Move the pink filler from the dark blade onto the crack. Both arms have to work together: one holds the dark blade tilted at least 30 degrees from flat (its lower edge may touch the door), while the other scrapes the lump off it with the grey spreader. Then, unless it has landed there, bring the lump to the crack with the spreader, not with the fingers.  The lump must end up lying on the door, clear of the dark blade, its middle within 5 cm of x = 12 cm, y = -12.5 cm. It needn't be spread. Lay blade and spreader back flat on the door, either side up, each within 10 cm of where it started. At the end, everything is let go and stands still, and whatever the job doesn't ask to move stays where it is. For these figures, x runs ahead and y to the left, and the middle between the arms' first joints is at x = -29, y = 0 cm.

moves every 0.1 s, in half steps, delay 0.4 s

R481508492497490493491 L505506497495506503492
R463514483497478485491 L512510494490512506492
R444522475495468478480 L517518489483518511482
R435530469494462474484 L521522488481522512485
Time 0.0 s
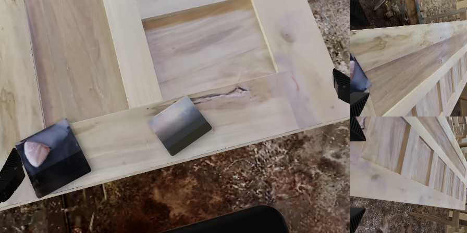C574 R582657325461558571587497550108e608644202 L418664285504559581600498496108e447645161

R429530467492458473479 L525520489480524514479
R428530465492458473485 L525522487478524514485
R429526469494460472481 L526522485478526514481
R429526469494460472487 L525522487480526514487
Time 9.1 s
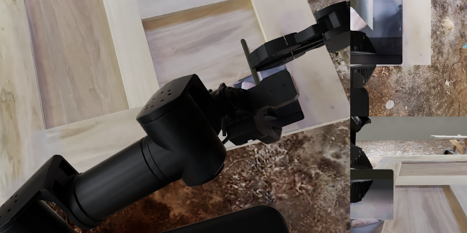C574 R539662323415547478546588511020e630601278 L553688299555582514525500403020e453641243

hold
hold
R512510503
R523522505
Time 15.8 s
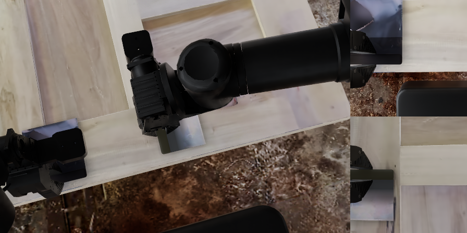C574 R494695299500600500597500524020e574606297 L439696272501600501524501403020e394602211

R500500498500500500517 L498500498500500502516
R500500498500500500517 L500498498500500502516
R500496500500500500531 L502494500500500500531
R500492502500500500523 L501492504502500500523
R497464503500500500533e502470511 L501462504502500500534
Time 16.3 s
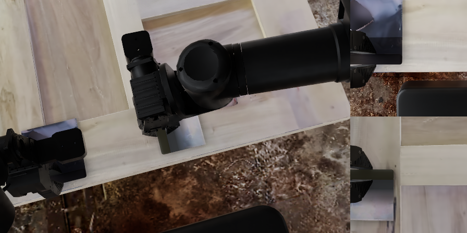C574 R494695298500600500597500524020e574606297 L439696272500600500525500403021e394602211

R497434505502500500524e505456515 L501434506502500500525
R497408514504500501530 L499408512504502501531
R498400510502500502521 L500398510504502501521
R493434511503502503513 L499434512506500499513
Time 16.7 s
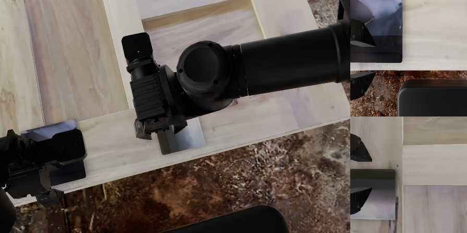C574 R495694297501600499597499524051e575605297 L439695270500600499525499403051e394601211

R496474509503502503505 L501476513506500499505
R500496502 L501496504
R501498504 L501496504
R499498504 L501496504
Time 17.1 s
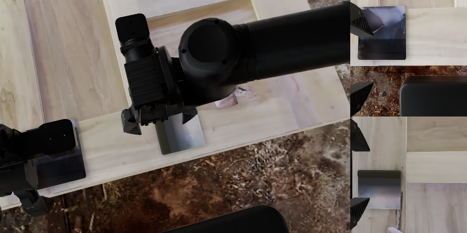C574 R494677298501600500597499524085e576597299 L439678271500600499525499403085e393596210

R499498504 L501496504
R499498504 L501498504
L499498504
hold
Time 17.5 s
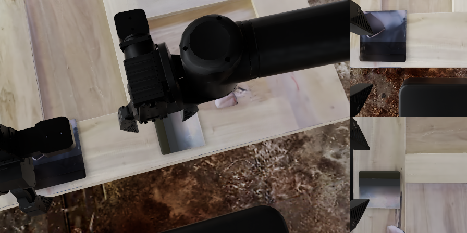C574 R494677298501600500597499524086e576596300 L439678271500600500525500403086e392595209

hold
hold
hold
hold
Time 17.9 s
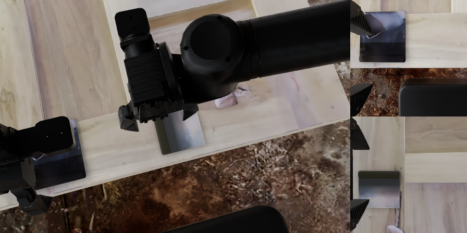C574 R494677298500600500597499524086e576596300 L439678271500600500525500403086e392595209

hold
hold
hold
hold
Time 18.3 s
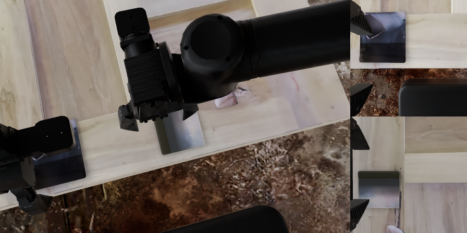C574 R494677298500600500597500524086e576596300 L439678271500600500525500403086e392595209

hold
hold
hold
hold
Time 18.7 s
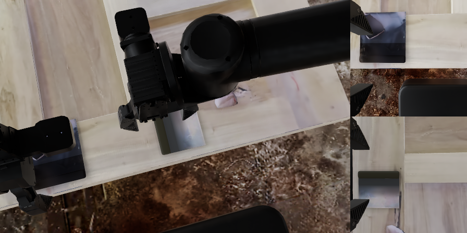C574 R494677298500600500597500524086e576596300 L439678272500600500525500403086e392595209

done
